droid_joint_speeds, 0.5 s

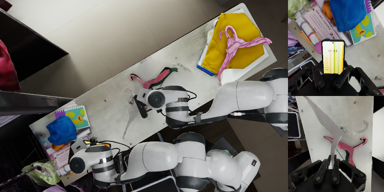R joints 38 39 10 -84 -8 121 -21, 502 269 113, 0 -2 -100, 94 -33 1, 17. L joints 12 42 35 -92 -30 124 17, 528 687 89, 2 -2 -100, 64 -77 3, 81. Camera 514 331 1472, 3 -3 -100, -68 -74 0

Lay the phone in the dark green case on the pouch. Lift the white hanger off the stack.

[0.01, 0.00, 0.00, -0.01, 0.00, 0.01, 0.01, 1.00, 0.20, 0.26, -0.05, 0.31, -0.07, -0.03, -0.07, 0.55]
